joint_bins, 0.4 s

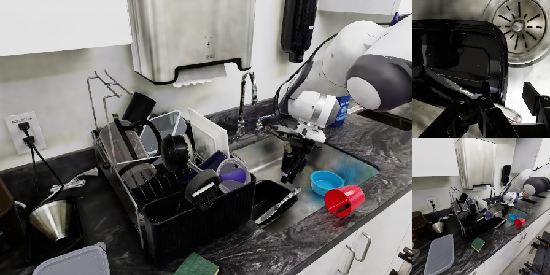R joints -3 65 -34 -83 61 112 118, 591 -234 79, 2 44 -90, -3 -90 -44, 44. Camera 184 516 690, 66 -58 -48, -67 -75 -1

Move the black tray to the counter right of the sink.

128 136 132 134 129 132 127 127
